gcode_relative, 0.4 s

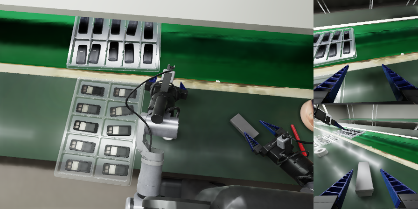R 283 -145 74, 73 59 -35, 63 -78 0, 85. L 441 229 124, 82 -11 -56, -14 -99 -2, 103. Camera 126 251 876, 26 2 -96, 9 -100 0

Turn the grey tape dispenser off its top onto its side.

T1 G91 G1 X-10.0 Y4.1 Z-3.9 A0.7 B-0.2 C2.0 S84.6
